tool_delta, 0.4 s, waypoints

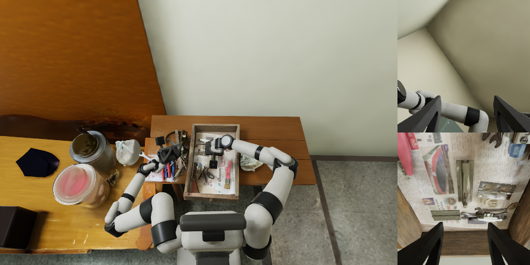R 58 1134 572, 2 97 25, -100 0 9, 45. L -134 905 483, 54 -84 8, -71 -50 -50, 53. Camera 1278, -2 85 53, 100 3 0

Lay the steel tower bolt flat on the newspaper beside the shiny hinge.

done
